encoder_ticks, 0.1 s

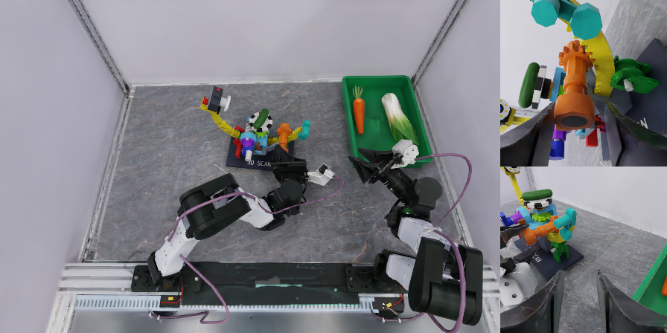R joints -14 65 11 70 -53 12, 295 -234 202, 75 64 15, 65 -76 0, 33. L joints -62 125 58 68 -56 72, 349 -35 124, 99 -13 1, -4 -32 -95, 50. Camera -149 24 948, 48 4 -88, 1 -100 -4
1889,2790,2170,2840,1440,2185,33,1342,3467,2706,2822,1415,2869,50

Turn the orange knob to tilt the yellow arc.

1889,2790,2170,2840,1440,2185,33,1357,3386,2668,2767,1437,2424,50
